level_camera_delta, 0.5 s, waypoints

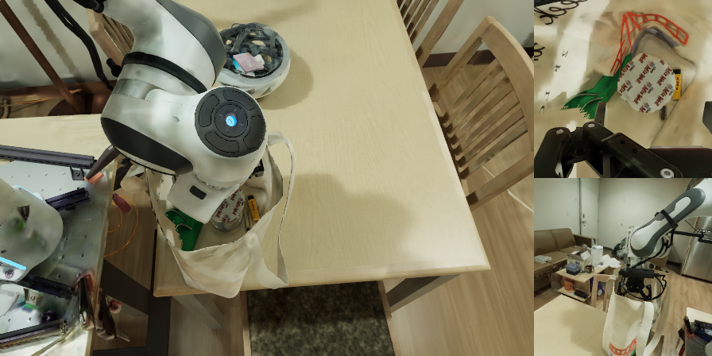R -97 619 323, -17 94 30, 96 9 27, 88. Camera 852, -1 88 47, 100 1 0

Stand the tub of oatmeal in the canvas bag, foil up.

R501377492497494496500
